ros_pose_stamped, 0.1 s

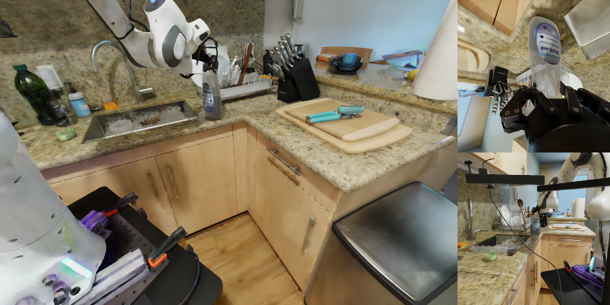R 707 160 367, 74 18 -65, -22 97 1, 58. Camera 49 -433 513, 66 52 -55, 59 -81 -6
pose: {position: {x: 0.7073, y: 0.1605, z: 0.3668}, orientation: {x: -0.100, y: 0.902, z: 0.054, w: 0.418}}
gripper: {position: 0.0578}

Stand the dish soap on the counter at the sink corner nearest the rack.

pose: {position: {x: 0.7000, y: 0.1680, z: 0.3769}, orientation: {x: -0.109, y: 0.893, z: 0.053, w: 0.433}}
gripper: {position: 0.0180}
